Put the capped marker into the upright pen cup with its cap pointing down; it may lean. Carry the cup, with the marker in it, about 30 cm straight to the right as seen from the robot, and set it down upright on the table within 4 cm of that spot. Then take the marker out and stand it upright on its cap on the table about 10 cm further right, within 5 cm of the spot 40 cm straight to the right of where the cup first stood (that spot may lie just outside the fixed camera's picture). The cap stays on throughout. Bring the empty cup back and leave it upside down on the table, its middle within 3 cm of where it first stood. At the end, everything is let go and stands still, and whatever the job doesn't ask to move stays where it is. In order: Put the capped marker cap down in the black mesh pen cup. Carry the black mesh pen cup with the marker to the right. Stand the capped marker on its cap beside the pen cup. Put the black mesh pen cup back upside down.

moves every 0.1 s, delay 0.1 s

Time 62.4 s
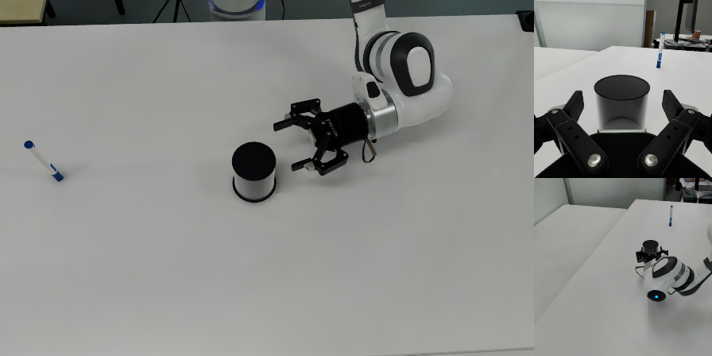C564 R509682355406504465465500594089e526614467

done
